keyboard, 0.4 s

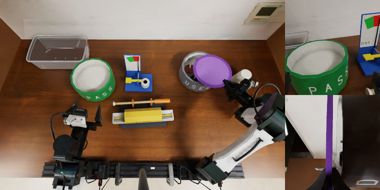R 412 684 359, -63 0 78, -1 100 0, 5. L -225 594 202, 10 10 99, 99 8 -11, 92. Camera 785, 0 92 39, 100 0 0

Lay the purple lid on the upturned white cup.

R> d52 f1 s8 e8 x5
